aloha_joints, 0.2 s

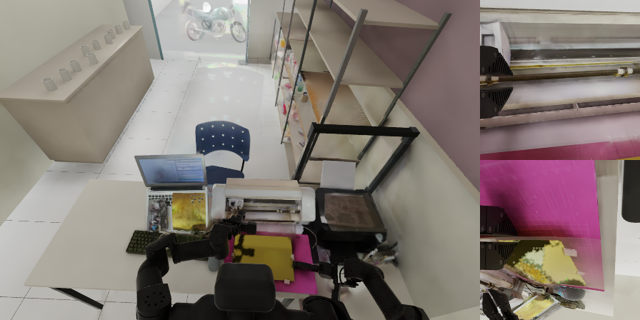R joints 20 -69 1 -90 85 -55 -35, 313 -286 114, 28 84 -47, -1 49 87, 7. L joints -55 28 -80 -111 -25 67 -32, 555 -9 167, 74 -23 -63, -64 4 -77, 14. Camera -83 18 1293, 69 0 -73, 3 -100 3
[-0.955, 0.496, -1.403, -1.938, -0.438, 1.163, -0.553, 0.13, 0.351, -1.208, 0.025, -1.577, 1.478, -0.954, -0.612, 0.07]

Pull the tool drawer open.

[-1.000, 0.451, -1.357, -1.891, -0.347, 1.246, -0.705, 0.13, 0.351, -1.210, 0.025, -1.577, 1.478, -0.953, -0.614, 0.00]
